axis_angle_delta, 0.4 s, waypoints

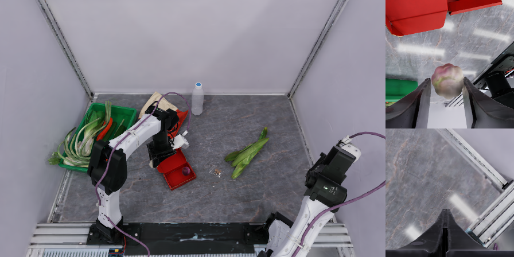R 146 -427 264, 55 -54 -64, -70 -72 0, 0. L 259 156 121, -21 -1 -98, -89 -42 19, 35. Camera -160 16 981, 56 -2 -83, 0 -100 2

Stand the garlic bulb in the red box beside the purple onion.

right position: 0.0 0.0 0.0; rotation: -0.52 0.78 0.36 0.1
left position: -1.4 -5.8 -0.1; rotation: -0.31 -0.25 0.92 7.4; gripper: 2.2
